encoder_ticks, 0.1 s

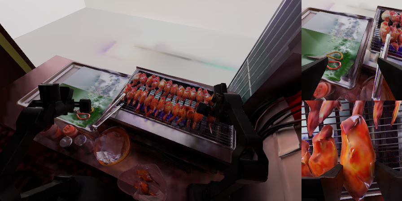R joints -3 99 89 -64 7 21, 377 -377 266, 28 -14 -95, -42 -91 1, 37. L joints -1 70 73 -44 0 1, 351 333 384, 77 -1 -64, -2 -100 -1, 86. Camera -46 -51 914, 63 3 -78, 6 -100 0
2012,3171,3060,1323,2129,2281,37,2041,2840,2880,1551,2047,2058,86

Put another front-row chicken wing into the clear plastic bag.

2012,3174,3105,1282,2129,2283,30,2041,2840,2880,1551,2047,2058,86
